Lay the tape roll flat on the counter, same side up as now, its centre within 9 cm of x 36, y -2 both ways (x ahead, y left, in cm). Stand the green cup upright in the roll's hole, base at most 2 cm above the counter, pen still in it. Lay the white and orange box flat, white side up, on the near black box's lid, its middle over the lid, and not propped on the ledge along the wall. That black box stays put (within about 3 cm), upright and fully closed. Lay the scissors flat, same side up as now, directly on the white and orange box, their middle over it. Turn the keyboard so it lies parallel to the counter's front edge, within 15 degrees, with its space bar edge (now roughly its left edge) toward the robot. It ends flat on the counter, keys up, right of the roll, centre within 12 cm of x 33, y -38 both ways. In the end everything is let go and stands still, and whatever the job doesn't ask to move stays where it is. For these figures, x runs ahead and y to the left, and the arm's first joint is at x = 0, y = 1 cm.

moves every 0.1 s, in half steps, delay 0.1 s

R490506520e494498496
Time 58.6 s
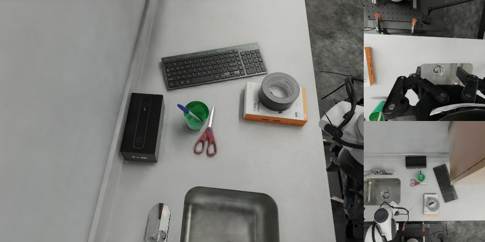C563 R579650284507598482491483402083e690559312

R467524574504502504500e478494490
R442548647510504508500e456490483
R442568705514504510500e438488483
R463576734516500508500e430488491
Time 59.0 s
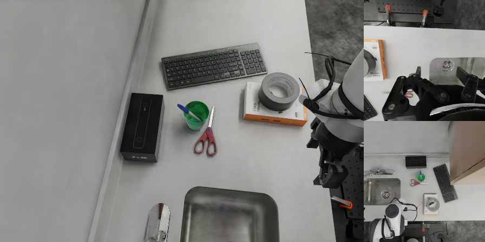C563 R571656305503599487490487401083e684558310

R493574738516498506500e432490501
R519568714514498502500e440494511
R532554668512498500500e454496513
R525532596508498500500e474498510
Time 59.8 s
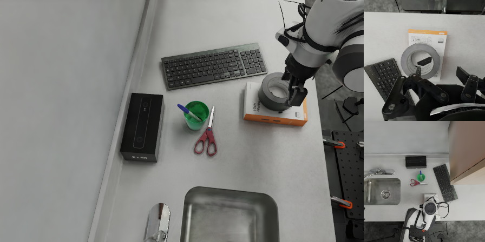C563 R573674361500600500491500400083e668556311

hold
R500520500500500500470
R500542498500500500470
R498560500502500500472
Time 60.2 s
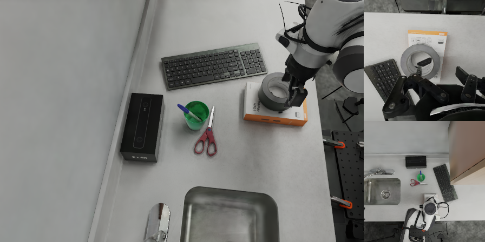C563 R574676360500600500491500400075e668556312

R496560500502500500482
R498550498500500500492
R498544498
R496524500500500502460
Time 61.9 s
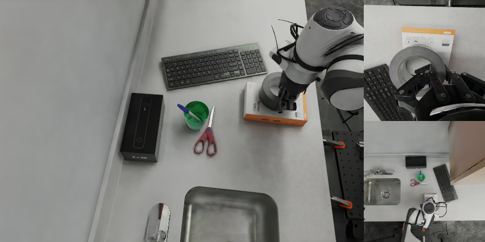C563 R574689360500600500491500400023e660556316

R500452500
R500450498
R500472498
R500492498
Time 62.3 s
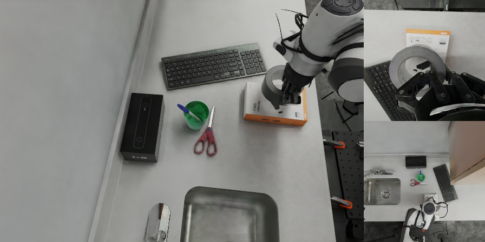C563 R574680360500600501491501400023e665556313

R500506500
R496504500
R496504500
R496504500
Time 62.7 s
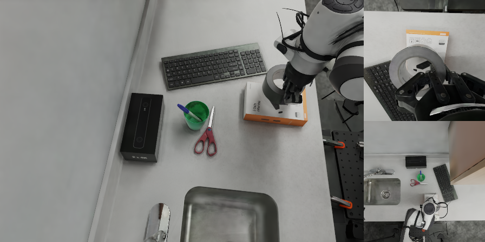C563 R574680360500600501491501400023e666556312

hold
hold
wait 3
R504500478
R509500456
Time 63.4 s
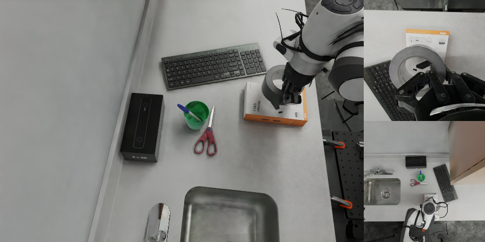C563 R574680359500600500491500400023e666556312

R515498436
R517496436
R517498436
R515500436
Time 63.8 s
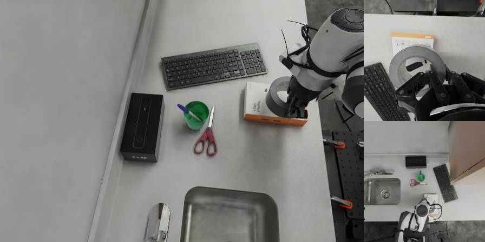C563 R576680347500600500491500400023e672556309

R515498436
R517498438
R517498436
R517500436
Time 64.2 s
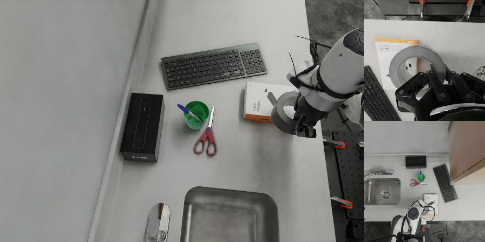C563 R578680334500600500491500400023e678557305

R515500436
R515498438
R515500438
R517504438
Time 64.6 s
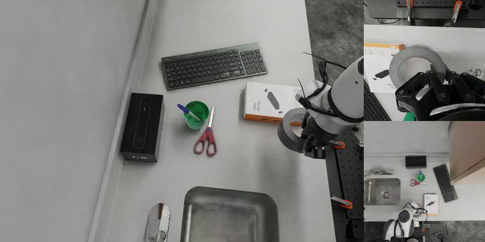C563 R581680320500600500492500400023e684558303

R517510438
R515512438
R513520442
R513528446
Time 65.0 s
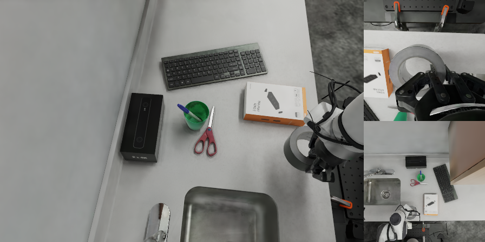C563 R583682308500600500492500400023e687559302

R511542456
R506550460
R504556472
R504556476
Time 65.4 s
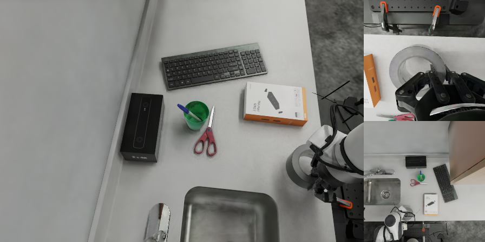C563 R585690298500600500491500400023e683558302

R502546488
R500534496
R498514504
R500504504
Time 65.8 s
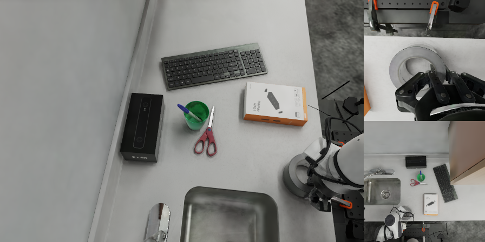C563 R586700295500600500491500400023e673557303

R500500502500500500526
R500498502500500500526
R500498502500502500526
R502498502500500500518
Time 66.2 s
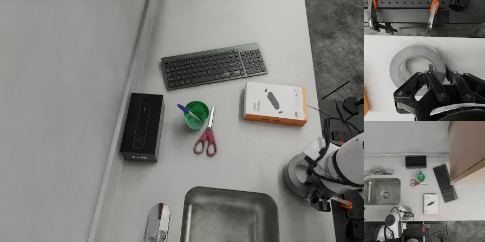C563 R585700295500600500491500400035e672557303

R504480502500500500510
R502458502
R502440498500500500481
R502436496500500498481
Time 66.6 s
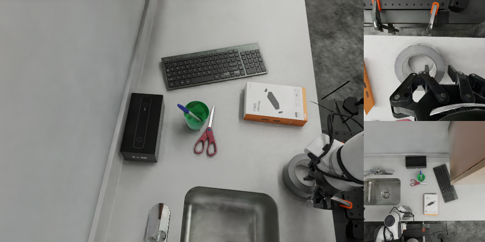C563 R586694296499600500491500400049e678557302

R502464498500500498480
R502490500498500498488
R502508500
R498504500
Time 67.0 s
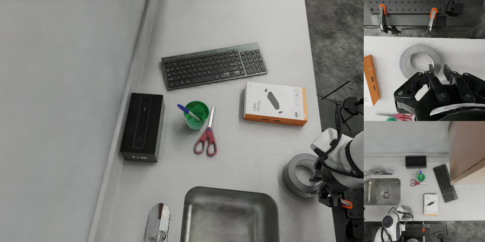C563 R586688295501600501491501400029e686559302

hold
hold
R490496496e494498502
R468486494498492502500e478494508
R436472493496484502500e454490513
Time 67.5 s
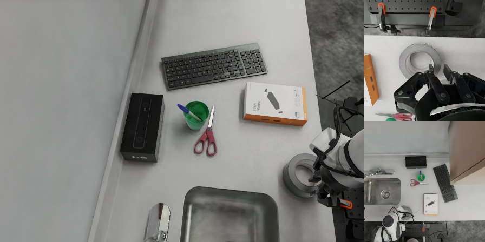C563 R584687295500600500492500400029e683558302

R408460501494480502500e430486521
R384454513496476502500e410488527
R368452532498474502500e400494531
R359456554500472502500e392500533
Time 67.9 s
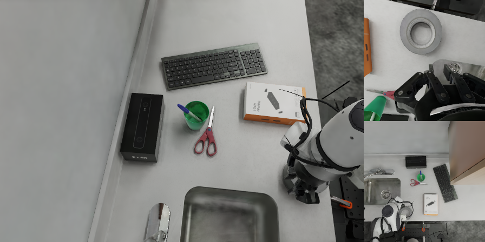C563 R564679296497600496509496400029e669557306

R355464582504472502500e388508533
R359472604510476504500e390518531
R369482614514478502500e396524527
R387490621516480500500e404530525
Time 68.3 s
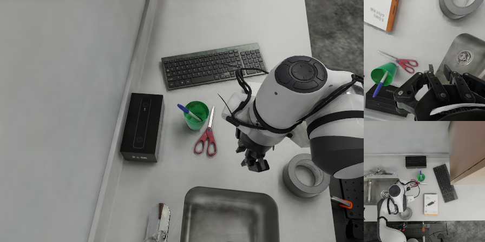C563 R533672314494600500528501404029e647559313

R405494621516482498500e416532523
R427498607516486498500e432530519
R451498579514490496500e452524511
R473498546510494498500e472514506
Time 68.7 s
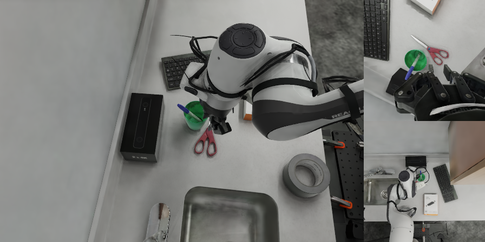C563 R515671338494599510540512409029e631565317

R490496518e490504502
hold
hold
hold
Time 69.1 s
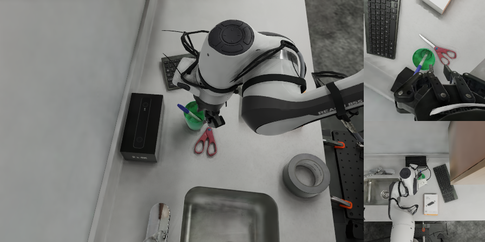C563 R512671342494599513541514410029e628566318

hold
hold
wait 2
R502518502
R500538506
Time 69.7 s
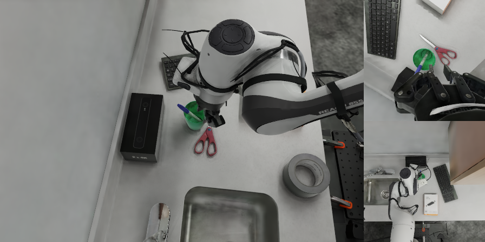C563 R513671342494599513541514410029e628566318

R496554508
R494554510
R496548508
R496548508
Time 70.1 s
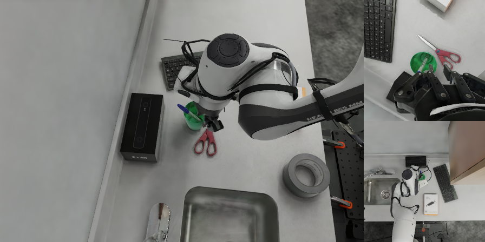C563 R513681344494599513541514410029e624568319

R494546508
R494542508
R496520504500498500471
R498504500500498500471
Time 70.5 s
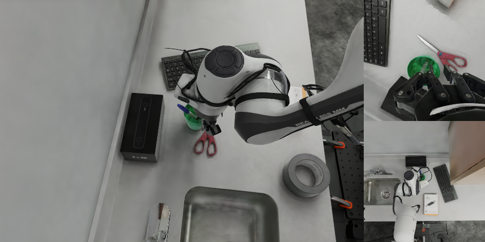C563 R512690345494599513541514410028e621571320

R498498500500500500474
R498500500500500500484
R498500500500500500493
R498500500
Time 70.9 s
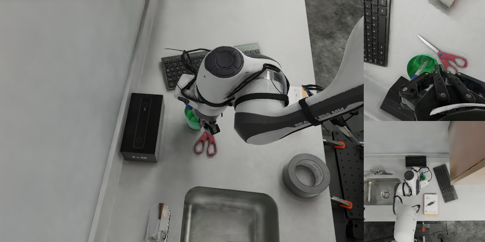C563 R512690345494599513542514410004e621571320

hold
hold
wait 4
R500484500
R500468500
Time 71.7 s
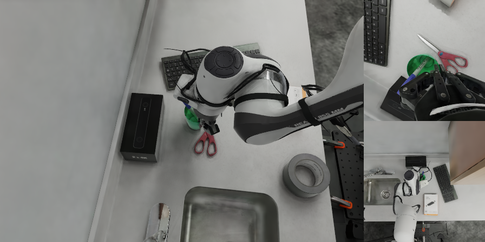C563 R512690345494599513542514410004e621571320

R502444498
R504434498
R504438498
R504448498
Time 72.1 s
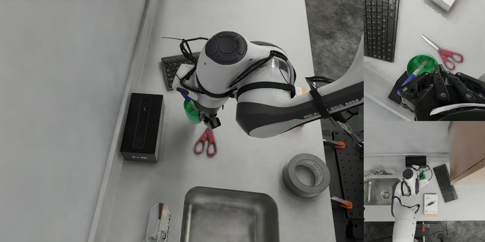C563 R512679345494599513542515410004e624568319

R502474498
R502492498
R502504498
hold
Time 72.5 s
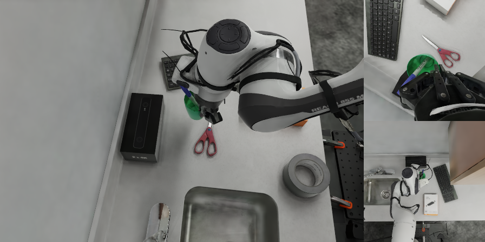C563 R512674345494599513542514410004e627567319

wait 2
R506496492e506496498
R522488470498504500496e524486492
R549476441498506500496e550472483
R579468413498508498496e578462475
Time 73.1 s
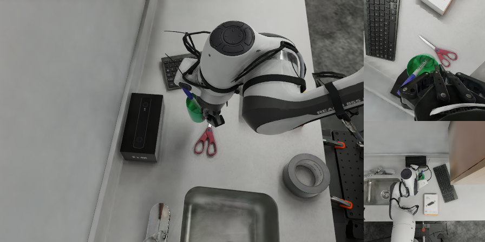C563 R515672341494599512540513410004e630565318

R603466399498512498496e600460475
R621472397498514500496e616462479
R637482402500512500496e630470488
R651492410502512500496e640480496
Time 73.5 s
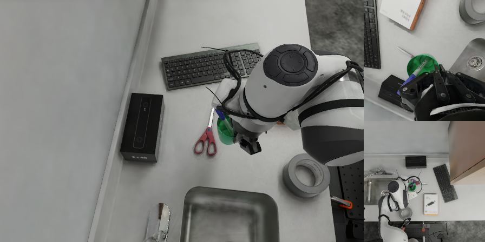C563 R533666322496599511534511407004e647558313

R655502420502514500496e640492504
R651514438502514500496e636506514
R641524454502514500496e624516521
R624528467502512502496e608522527
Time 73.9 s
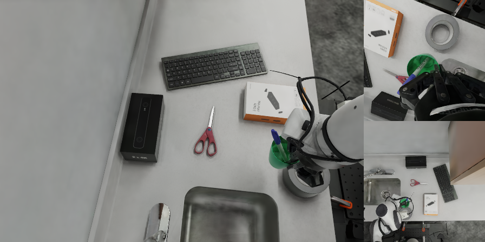C563 R568667303498599512524512404004e678557314

R602528479504510502496e590524527
R576524489504508502496e566522523
R540514494e534514512
R512504500e512504504
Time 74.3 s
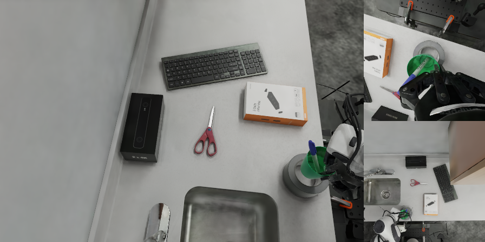C563 R588673299498599514517514402004e695561319

hold
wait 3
R498518500
R496538498
R496554498
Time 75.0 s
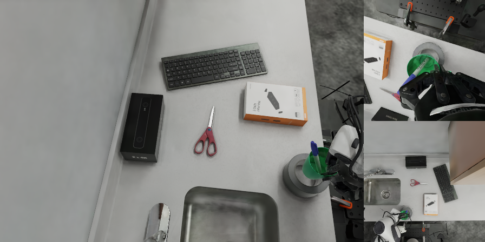C563 R588675299498599514517514402004e695561319

R496554500
R498546502
R498544500
R500532500
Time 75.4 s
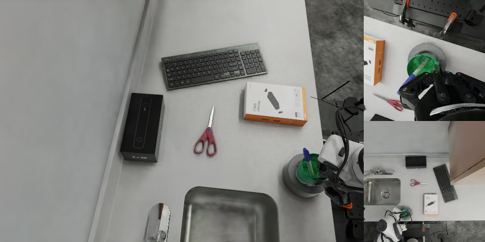C563 R588686299498599514517514402004e687558317

R500522500
R500508500
hold
R500500500500500500521
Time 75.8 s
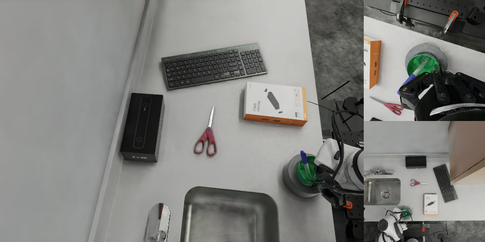C563 R588690299498599514517514402004e683558316

R500500500500500500521
R500500500500500500520
R500500500500500500511
R500476496
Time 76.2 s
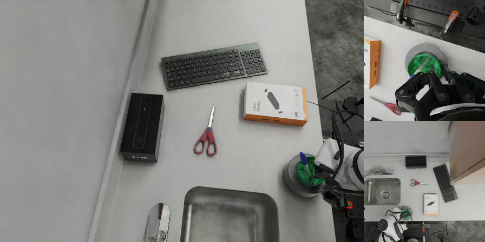C563 R588690299498599514517514402023e683558316

R500452494
R504418488
R508404486
R494416498498490498529
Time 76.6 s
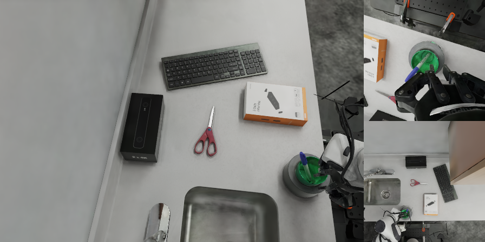C563 R587681298497599514517514402025e690559318

R480436510498480496529
R468454522496474496527
R466454526498470496518
R466454526496470496509
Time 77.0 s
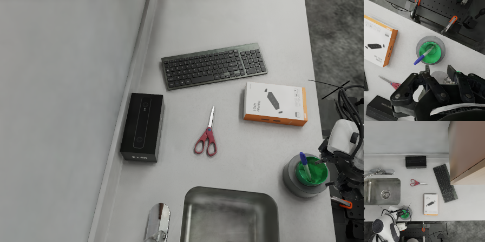C563 R582664300496599512532513406050e695561321

R464456526496472494500
R462456526498472496500
R464456524498470496500
R466456524496470496500
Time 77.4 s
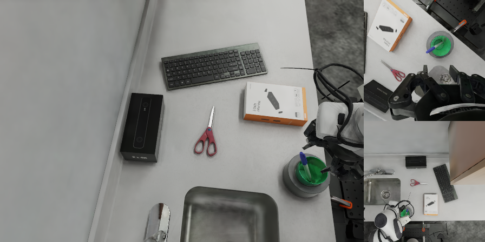C563 R574655305496599510552510415055e691560323

R464454526496470496500
R464454526498472496500
R468456522498472496500
R482476512498484496500
